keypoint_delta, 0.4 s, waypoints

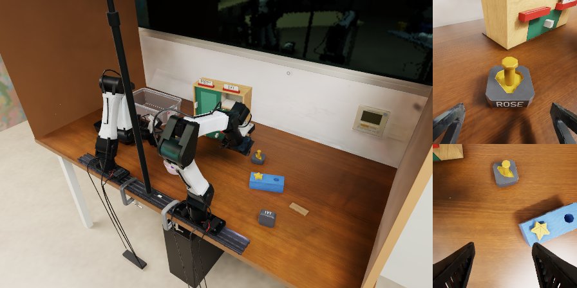R 97 739 1011, 29 87 41, 83 0 -56, 65. L -267 868 1318, 84 35 41, 44 2 -90, 92. Camera 901, 0 57 82, 100 1 0

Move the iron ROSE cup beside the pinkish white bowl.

R500500500496500503504500498 L529513514502500493499503501
